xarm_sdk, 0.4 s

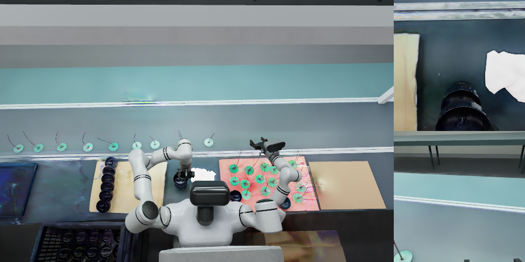R 425 -325 197, 79 23 -57, 25 -97 -3, 64. L 228 80 142, -14 0 -99, 0 -100 0, 3. Camera -102 48 1338, 46 -2 -89, -2 -100 1
right.set_servo_cartesian([424.7, -325.0, 197.4, -177.2, -55.4, 12.4])
right.set_gripper_position(850)
left.set_servo_cartesian([227.7, 79.9, 142.3, 179.9, 8.2, 0.0])
left.set_gripper_position(37)

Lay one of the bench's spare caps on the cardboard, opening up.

left.set_servo_cartesian([228.7, 82.0, 145.2, 180.1, 8.0, 0.0])
left.set_gripper_position(0)
